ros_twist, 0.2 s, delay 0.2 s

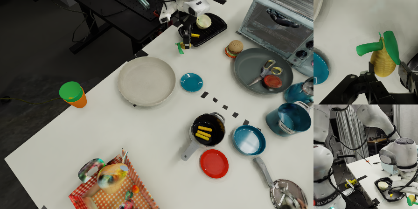R 411 -202 66, 17 2 -99, -49 87 -7, 43. Camera 699 -755 654, -29 34 -89, 76 65 0

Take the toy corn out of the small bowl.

twist: {linear: {x: -0.002, y: 0.001, z: 0.000}, angular: {x: 0.00, y: 0.00, z: -0.02}}
gripper: {position: 0.002}
